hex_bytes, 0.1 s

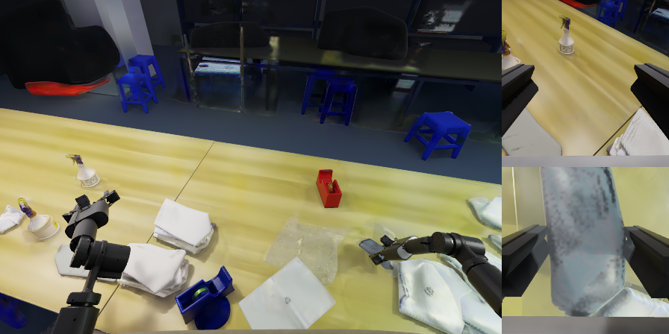R 507 891 499, -1 90 43, 84 -22 49, 60. L -525 598 526, -48 40 78, 82 -11 56, 76. Base. Camera 962, -1 66 76, 100 1 0

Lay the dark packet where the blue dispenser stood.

7FD7FC8008008008005C980080080080080080000F800800800
